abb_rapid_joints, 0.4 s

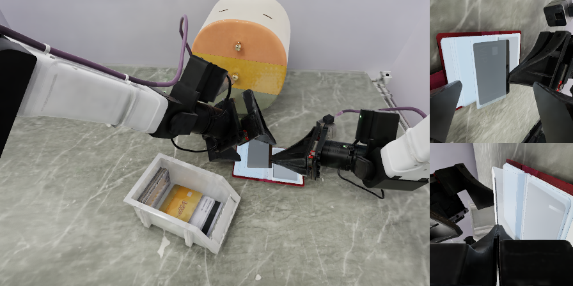R joints -4 118 40 42 -62 54, 355 -165 43, 44 86 -27, -7 -27 -96, 0. L joints -40 124 80 5 18 -52, 368 -109 60, 37 -71 -60, -11 -67 73, 91. Camera -14 -20 501, 66 -1 -75, 1 -100 3
T_ROB_R: MoveAbsJ [-3.6,117.8,40.0,41.5,-62.1,53.9], vmax, fine, tool0;
T_ROB_R: g_MoveTo 0.5;
T_ROB_L: MoveAbsJ [-40.5,123.7,80.1,4.5,17.6,-51.5], vmax, fine, tool0;
T_ROB_L: g_MoveTo 91.1;

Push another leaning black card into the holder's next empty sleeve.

T_ROB_R: MoveAbsJ [-3.5,117.0,39.7,42.3,-61.6,54.1], vmax, fine, tool0;
T_ROB_R: g_MoveTo 0.0;
T_ROB_L: MoveAbsJ [-40.5,123.1,79.7,5.6,18.1,-51.4], vmax, fine, tool0;
T_ROB_L: g_MoveTo 91.6;
